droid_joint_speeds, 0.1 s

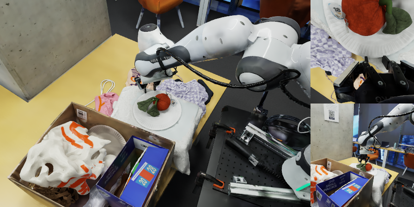R joints 1 51 -17 -81 18 129 26, 707 -148 172, -1 2 -100, 75 67 1, 44. Camera 371 536 1010, 26 -57 -78, -91 -41 0

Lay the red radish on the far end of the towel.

[-0.01, -0.27, 0.02, -0.07, -0.11, -0.14, -0.28, 0.49]
